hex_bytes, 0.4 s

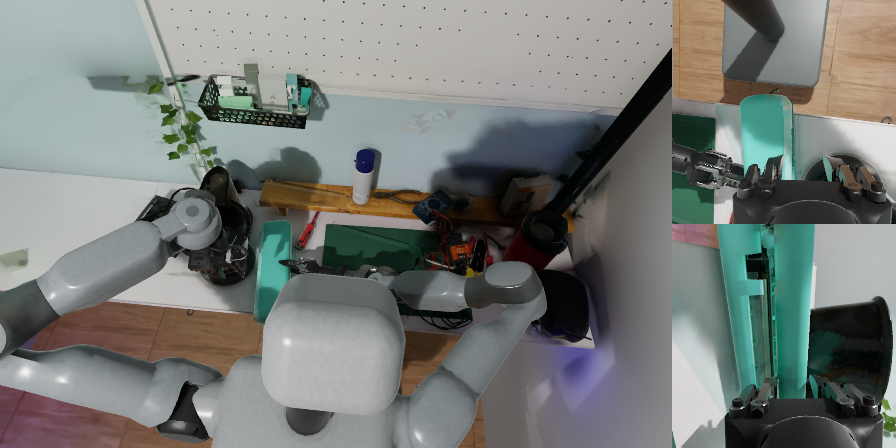R -128 1059 563, -93 19 32, -20 -98 -1, 37. L -232 899 447, 6 99 8, -100 6 -2, 47. Camera 1119, 2 83 56, 100 -2 0

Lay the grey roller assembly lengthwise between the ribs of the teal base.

7FA7B580981180480A7FD80080080080080080079B
